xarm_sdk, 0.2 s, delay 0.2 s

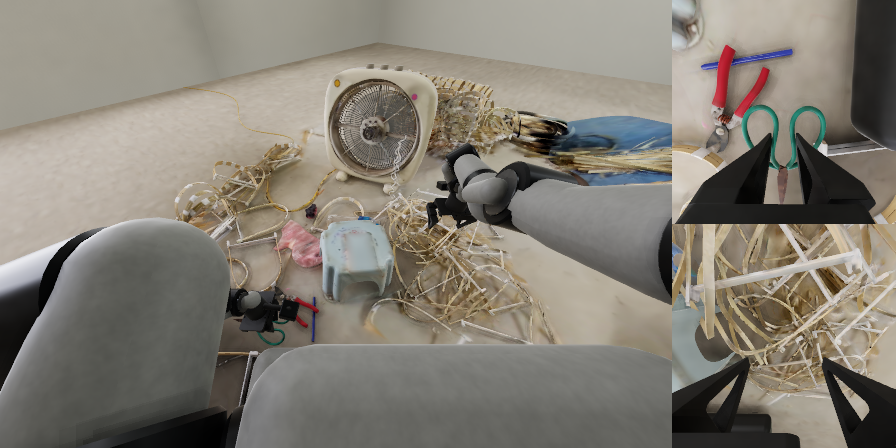R 592 -285 187, 8 0 -100, 3 -100 0, 89. L 326 238 65, -2 -23 -97, -99 12 0, 30. Base. Camera 65 60 733, 70 0 -72, 0 -100 0
right.set_servo_cartesian([591.7, -285.3, 186.7, -179.9, -4.3, 1.5])
right.set_gripper_position(840)
left.set_servo_cartesian([326.0, 238.4, 65.4, -179.8, -13.2, -97.2])
left.set_gripper_position(281)
base.move(0.0, 0.0, 0.0)

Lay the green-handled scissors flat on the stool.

right.set_servo_cartesian([591.8, -285.3, 186.8, -179.9, -4.4, 1.5])
left.set_servo_cartesian([342.2, 214.5, 103.8, -181.4, -13.0, -95.3])
left.set_gripper_position(189)
